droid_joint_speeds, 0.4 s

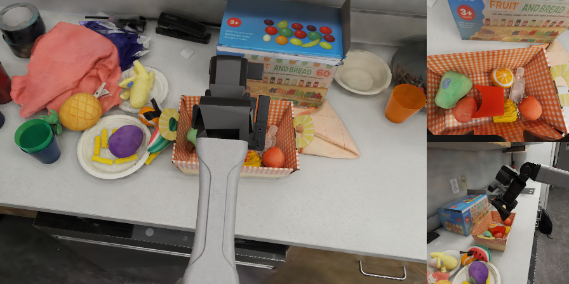R joints 3 136 152 -73 9 2, 526 -2 143, 56 -13 -82, -7 -99 11, 68. Camera 156 -1 769, 50 6 -86, 13 -99 0

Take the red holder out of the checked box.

[0.00, 0.00, -0.01, 0.00, 0.00, 0.00, 0.09]
